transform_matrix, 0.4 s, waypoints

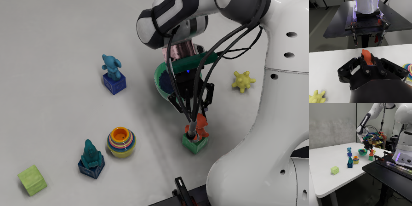R 376 -49 132, -77 1 -63, 8 99 -8, 30. Camera -180 300 1135, 53 -21 -82, -37 -93 0
matrix: -0.628 0.076 -0.775 0.376 0.114 0.994 0.005 -0.049 0.770 -0.085 -0.632 0.132; gripper: 0.030

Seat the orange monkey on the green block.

matrix: -0.627 0.076 -0.775 0.376 0.113 0.994 0.005 -0.048 0.771 -0.084 -0.632 0.120; gripper: 0.000
